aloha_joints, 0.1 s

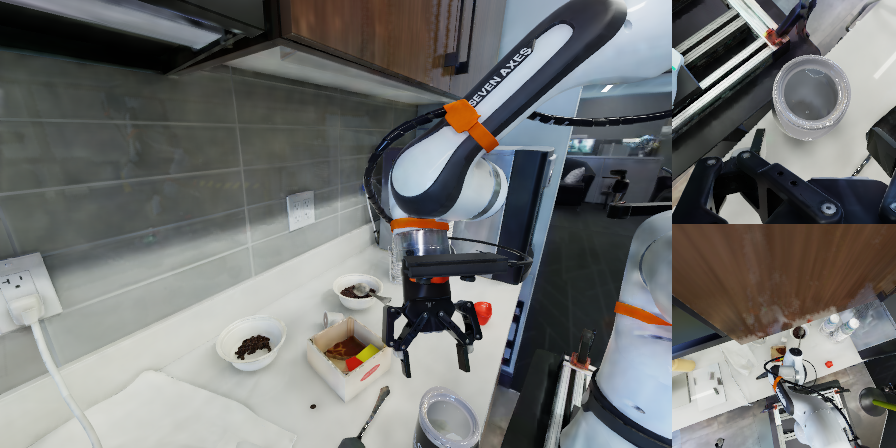R joints 5 -23 9 -164 32 119 30, 227 147 142, -38 32 -86, 64 77 1, 84. Camera 108 477 485, 67 -68 -30, -71 -70 -2
[0.095, -0.393, 0.159, -2.866, 0.554, 2.071, 0.526, 1.00]

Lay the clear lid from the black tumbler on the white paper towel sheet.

[0.103, -0.396, 0.171, -2.872, 0.570, 2.086, 0.551, 1.00]
